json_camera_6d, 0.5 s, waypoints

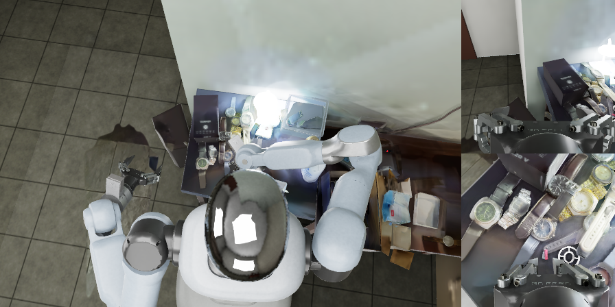R 22 45 1463, -15 11 98, 83 -53 18, 22. L -290 23 1244, 26 -53 81, 95 31 -10, 103. Camera 1590, 0 -31 -95
{"right": {"position": [0.022, 0.045, 1.463], "rotation": [-0.543, -0.840, 0.015, 0.827, -0.532, 0.183], "gripper": 0.022}, "left": {"position": [-0.290, 0.023, 1.244], "rotation": [0.194, -0.792, -0.579, 0.946, 0.308, -0.104], "gripper": 0.103}}

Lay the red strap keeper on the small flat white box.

{"right": {"position": [0.020, 0.049, 1.498], "rotation": [-0.538, -0.843, 0.024, 0.832, -0.526, 0.174], "gripper": 0.020}, "left": {"position": [-0.290, 0.023, 1.244], "rotation": [0.194, -0.792, -0.579, 0.946, 0.308, -0.104], "gripper": 0.103}}
